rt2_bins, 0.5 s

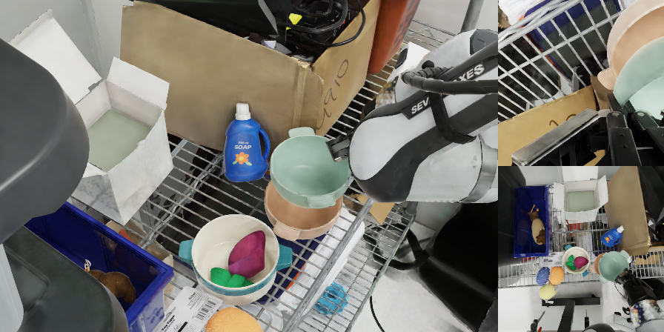R 627 -265 116, 49 -9 -87, 38 92 12, 5. Camera 352 328 872, 38 -50 -78, -80 -60 0

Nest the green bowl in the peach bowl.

0 128 128 128 128 129 129 254
